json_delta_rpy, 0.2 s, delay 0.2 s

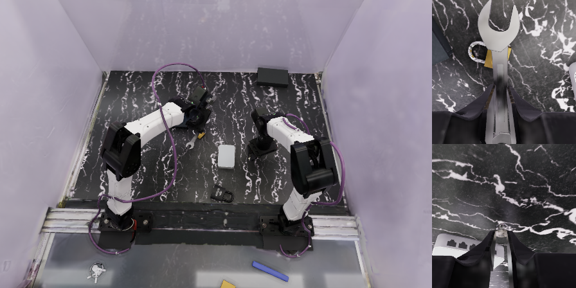R 269 -186 38, -3 -1 -100, -91 -41 3, 14. L 376 42 80, 39 -16 -91, -41 -91 -2, 15. Camera -130 -46 929, 46 1 -89, 2 -100 0

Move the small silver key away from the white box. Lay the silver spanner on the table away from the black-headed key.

{"right": {"position": {"x": 4.2, "y": -6.5, "z": -4.1}, "rotation": {"roll": 0.0, "pitch": 0.2, "yaw": -0.1}, "grip": 0.00}, "left": {"position": {"x": 15.9, "y": -18.0, "z": -15.2}, "rotation": {"roll": 0.1, "pitch": -0.1, "yaw": 4.6}, "grip": 0.00}}
